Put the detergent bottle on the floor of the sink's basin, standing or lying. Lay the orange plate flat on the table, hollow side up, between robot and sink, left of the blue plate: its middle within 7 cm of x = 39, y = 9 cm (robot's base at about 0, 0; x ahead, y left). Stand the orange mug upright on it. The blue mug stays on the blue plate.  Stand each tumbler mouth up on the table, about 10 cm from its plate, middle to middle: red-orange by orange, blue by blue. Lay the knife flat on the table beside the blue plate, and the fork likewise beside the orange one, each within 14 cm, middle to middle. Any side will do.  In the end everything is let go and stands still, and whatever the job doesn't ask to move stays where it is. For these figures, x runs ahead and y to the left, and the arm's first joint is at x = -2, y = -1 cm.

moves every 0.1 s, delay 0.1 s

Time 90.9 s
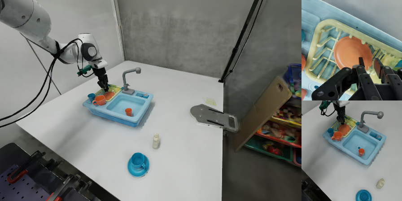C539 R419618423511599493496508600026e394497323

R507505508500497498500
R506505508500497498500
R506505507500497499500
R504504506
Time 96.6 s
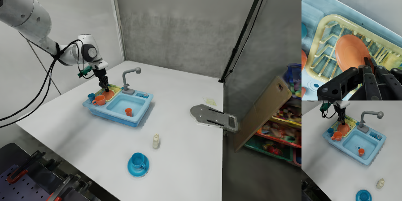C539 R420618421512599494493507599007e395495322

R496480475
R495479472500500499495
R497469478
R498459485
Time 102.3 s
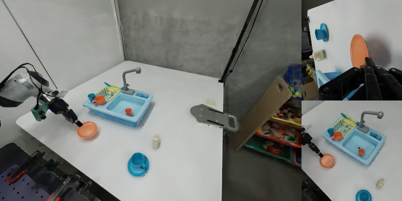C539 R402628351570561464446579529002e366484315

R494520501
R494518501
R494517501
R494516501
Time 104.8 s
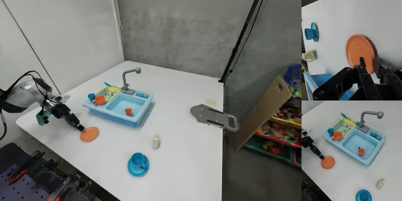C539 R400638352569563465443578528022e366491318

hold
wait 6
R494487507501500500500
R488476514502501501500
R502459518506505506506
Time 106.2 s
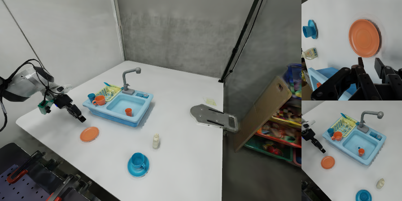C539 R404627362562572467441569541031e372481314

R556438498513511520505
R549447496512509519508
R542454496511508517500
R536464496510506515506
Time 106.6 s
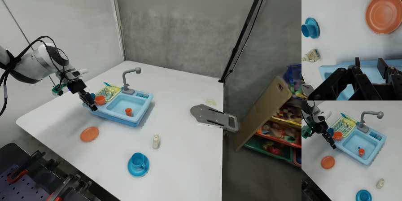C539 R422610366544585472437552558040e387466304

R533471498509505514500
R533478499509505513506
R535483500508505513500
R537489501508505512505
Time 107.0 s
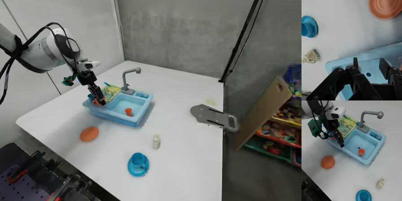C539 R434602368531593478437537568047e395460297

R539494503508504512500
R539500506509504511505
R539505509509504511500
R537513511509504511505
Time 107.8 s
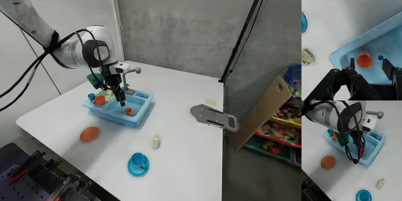C539 R458605370509599492443512581056e410463295

R516517512506501507500
R514513509505500505500
R511513507503499504505
R507513506502499503505
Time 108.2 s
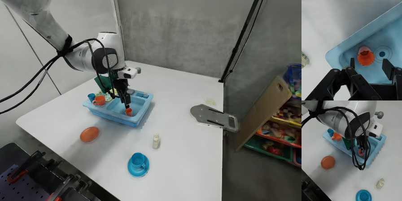C539 R462609371504600496445505583057e415467297

R504513506502499503500
R503512505502498503500
R503511504502498502500
R504510504502498502500
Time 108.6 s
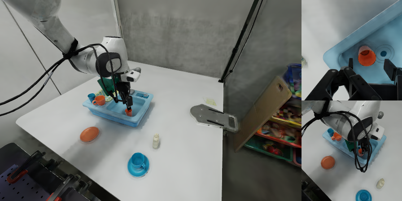C539 R464613372502600497446503584061e417469299

R504510504502498502500
R503509504502498502500
R503506503502498501500
R502503503
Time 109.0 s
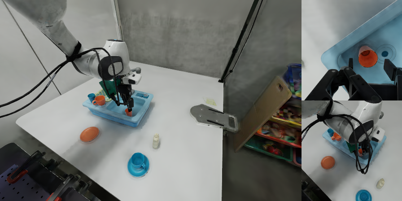C539 R464616372501600498446502584061e419471299

R501501503
R501500502
R501500502
hold
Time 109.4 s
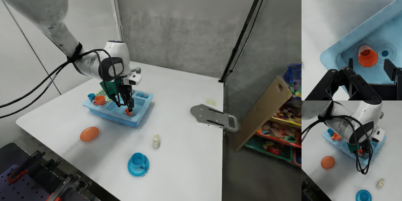C539 R465616373500600499446501584061e419472300

hold
hold
hold
hold
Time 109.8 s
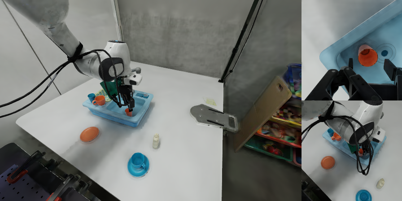C539 R465616373500600499445501583061e419472300

hold
R500508502
R501516505
R501524505
R501528505501500501500
R501525503
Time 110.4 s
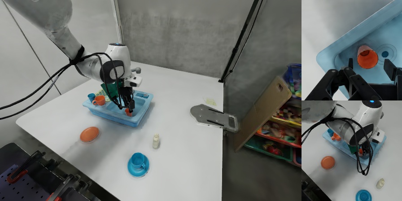C539 R465620374500600500445500583061e420474301

R501519502
R501510500
R499503499
R498499498
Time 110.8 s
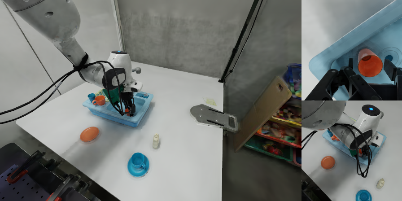C539 R465626374499600500445499583061e422478303

R498498497
R498498497
R498498497
R498498497499500500460
R498498497499500500460
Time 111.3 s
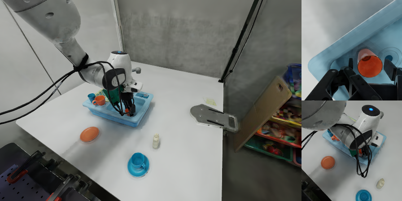C539 R465626374499600500445499583060e422479303

R498498497499500500460
R498498497499500500460
R498498497499500500460
R498498497499500500460
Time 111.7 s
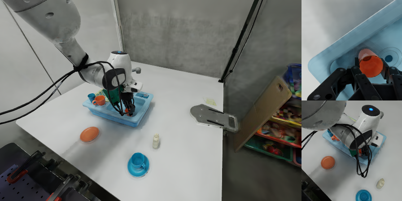C539 R465626374499600500445499583041e422478303

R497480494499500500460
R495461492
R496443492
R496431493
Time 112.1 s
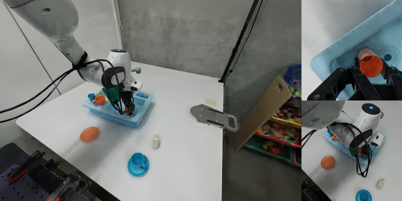C539 R465623374499600501445499583041e421476302

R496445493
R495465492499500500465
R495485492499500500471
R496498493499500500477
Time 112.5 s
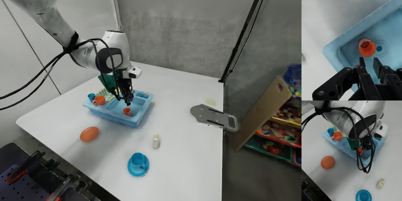C539 R465607374500600501445499583020e418467296

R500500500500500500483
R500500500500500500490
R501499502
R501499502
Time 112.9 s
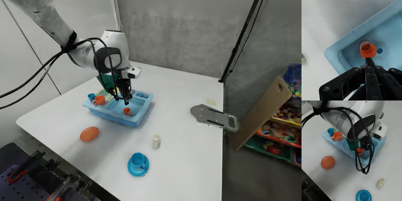C539 R464607372499600500445499583000e417466295

R501499502
R499502503500492500517
R497505504500483499517
R496508506500477499530
R495512506500473499521
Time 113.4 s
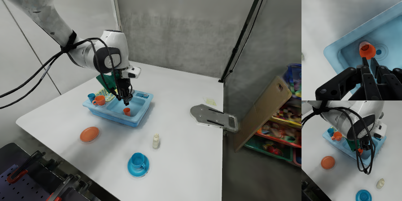C539 R463607373499600500438499578017e417466295

R498515506500472499530
R502517505500471498521
R506517505501477498527
R509516505501484498520
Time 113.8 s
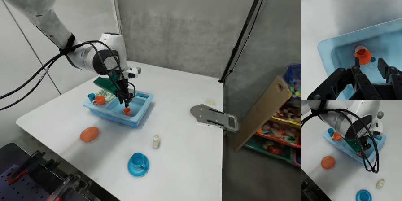C539 R460610373498600499419499559045e418467296

R509515505501489498511
R509514506501491498500
R508514508501492498500
R508513508501493498500
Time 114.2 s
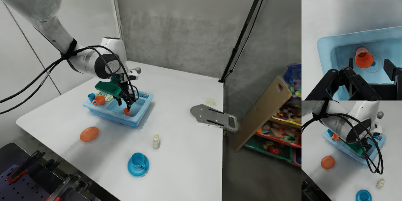C539 R460613372499600499413499549061e419469297

R508510509502495499500
R509508509502497499500
R509505509502498499500
R509504508
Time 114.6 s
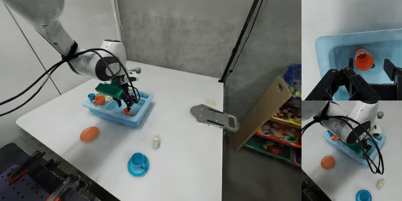C539 R460615372498600499411499546061e420470297

R509504508
R508504508
R507504507
R505504505
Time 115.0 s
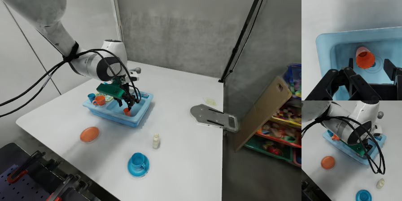C539 R461616373499600500411499545061e421471297

R503502503
R501501502
hold
hold
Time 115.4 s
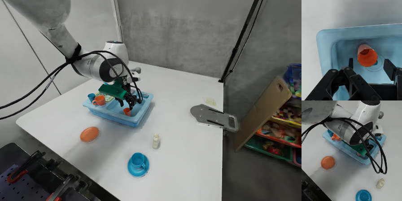C539 R462617374499600501410499544061e422472298

R499498499
R499499498
R499499498
R499499498
R499499498
R499499498
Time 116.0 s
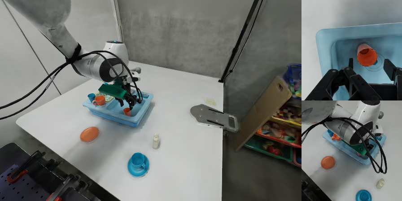C539 R462617375499600501411499545061e422472298

R499499498
R500507500
R500515501499500499500
R500522501
R500528502
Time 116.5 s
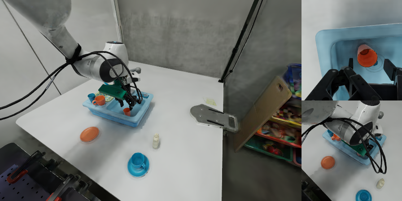C539 R462618374499600500411499545061e422473298

R501526503
R503521503
R504514503
R504508502
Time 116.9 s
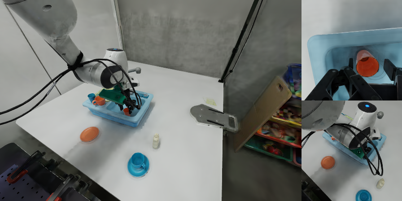C539 R461624374499600500411499545061e424476300

R503504501
R503503501
R503503500
R503503500
R503503500499499499460
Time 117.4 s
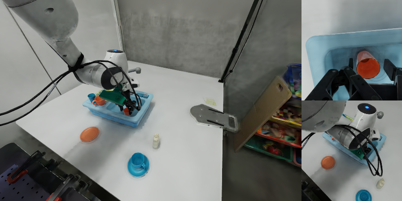C539 R461625373499600500411499545061e424477301

R502503500499499499460
R502503500499499499460
R502503501499500499460
R502503501500500499460
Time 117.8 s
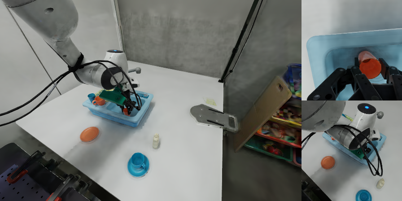C539 R461625373500600500411500545042e424477301

R502503500500500499460
R500484498500500500460
R499466496
R499447495
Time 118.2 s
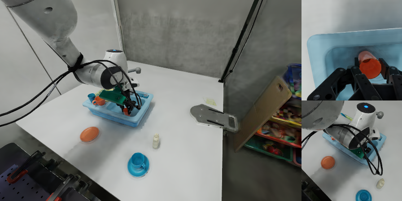C539 R461625374501600499410501544042e423476301

R497432494
R494442491
R491458488
R488477487
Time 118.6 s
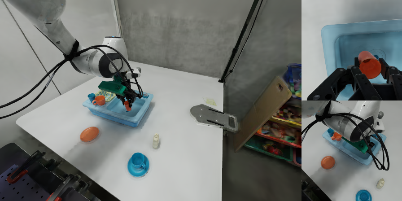C539 R464611375503600500410502544042e420470297

R487490488499500503490
R488494490499500503490
R489494492499500503490
R491492494
